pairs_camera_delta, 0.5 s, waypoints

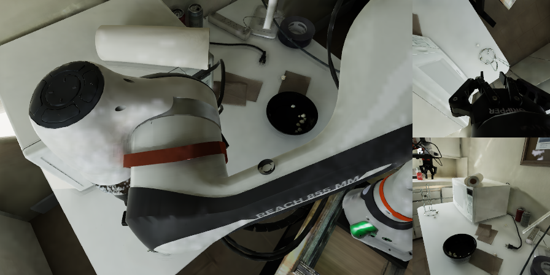R -120 118 530, 0 45 89, -1 89 -45, 50. Camera 864, 0 -45 -89

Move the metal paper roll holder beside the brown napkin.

position x=+3 y=+22 z=+2 rotation rx=+0.4 ry=+0.9 rz=+2.0 grip=-1
